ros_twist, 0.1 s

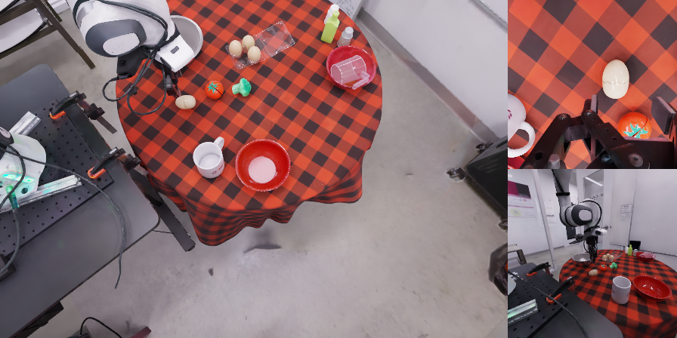R 446 -26 124, 0 -1 -100, 60 80 -1, 62. Camera 302 -533 882, 20 21 -96, 77 -63 2

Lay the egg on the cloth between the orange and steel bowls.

finished: true
